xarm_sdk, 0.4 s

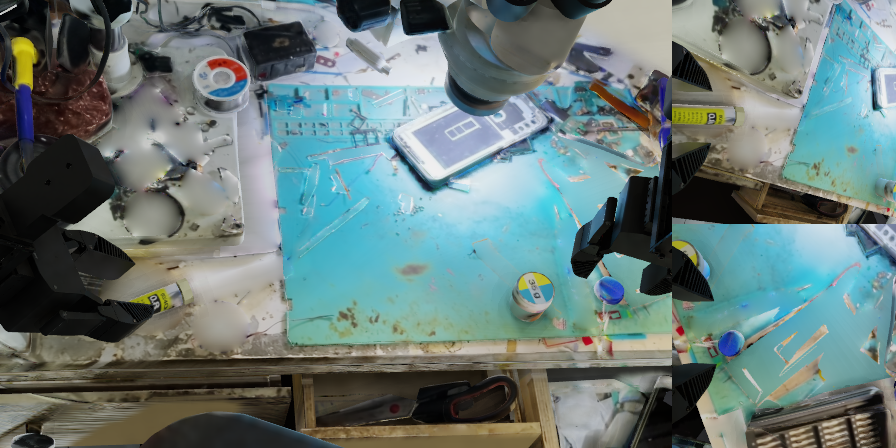R 559 -231 64, 17 0 -99, 3 -100 0, 51. L 398 190 53, 44 -49 -75, -74 -67 0, 43. Camera 0 10 872, 54 3 -84, 26 -96 14
right.set_servo_cartesian([559.4, -230.8, 64.3, 179.9, -9.8, 2.0])
right.set_gripper_position(463)
left.set_servo_cartesian([397.6, 190.0, 52.6, 179.7, -41.0, -47.5])
left.set_gripper_position(390)

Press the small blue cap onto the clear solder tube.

right.set_servo_cartesian([562.8, -240.8, 62.5, 179.9, -11.5, 2.0])
right.set_gripper_position(468)
left.set_servo_cartesian([397.6, 189.8, 52.7, 179.7, -41.0, -47.5])
left.set_gripper_position(388)
